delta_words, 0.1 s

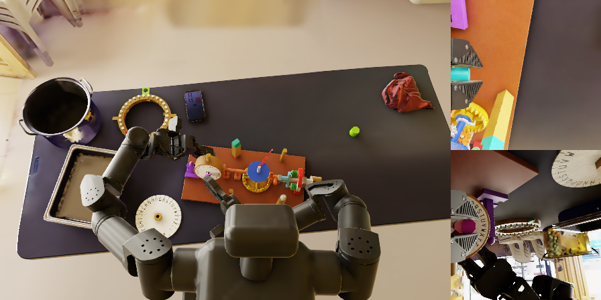R -95 1252 398, -62 21 75, -4 -97 24, 20. L -84 1279 511, 62 78 1, 78 -62 7, 18. Camera 1351, -2 92 39, 100 2 0

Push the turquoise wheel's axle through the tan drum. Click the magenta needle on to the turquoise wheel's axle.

R right 0 tipnear 1 cw 1 close 20 L right 0 tipaway 0 close 18
